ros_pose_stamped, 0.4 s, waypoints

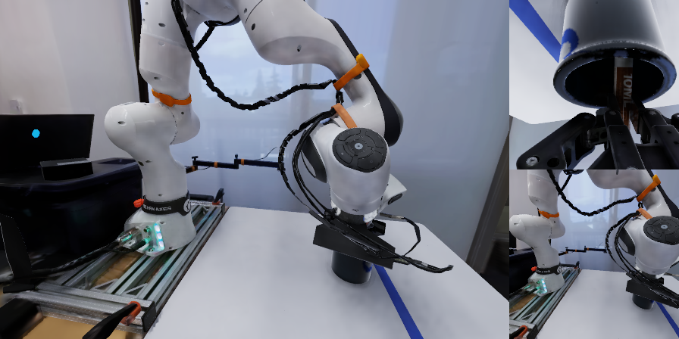R 510 14 105, 22 61 -76, -93 36 2, 17. Camera 339 -498 414, -17 95 -28, 98 17 0
pose: {position: {x: 0.5098, y: 0.0144, z: 0.1055}, orientation: {x: -0.530, y: 0.774, z: 0.202, w: 0.281}}
gripper: {position: 0.0169}

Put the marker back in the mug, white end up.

pose: {position: {x: 0.5192, y: 0.0084, z: 0.0856}, orientation: {x: -0.532, y: 0.777, z: 0.192, w: 0.276}}
gripper: {position: 0.0003}
